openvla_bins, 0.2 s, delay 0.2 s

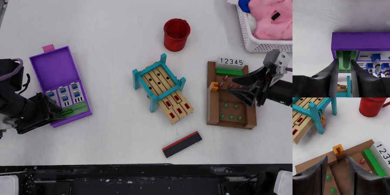R 253 -36 657, -84 -36 42, 51 -78 36, 33. L -266 52 688, 15 33 93, -38 -85 37, 20. Camera 699, 1 -40 -92

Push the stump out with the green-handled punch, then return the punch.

128 128 128 128 128 128 93 128 128 128 128 128 128 59
